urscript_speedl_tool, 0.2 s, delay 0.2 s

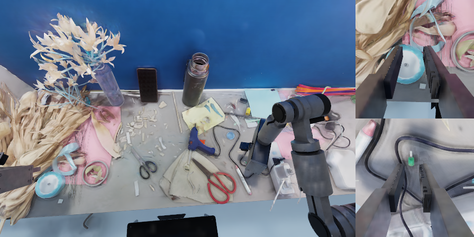R 320 593 113, 19 97 -17, 45 7 89, 16. L -394 484 59, -3 96 29, 100 1 9, 21. Camera 622, 5 90 44, 100 -6 0

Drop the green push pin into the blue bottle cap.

speedl(in_tool([0.002, 0.002, 0.007, 0.00, 0.00, 0.00]), a=5) # right
rq_move(212) # right
speedl(in_tool([0.000, 0.000, 0.000, 0.00, 0.00, 0.00]), a=5) # left
rq_move(200) # left
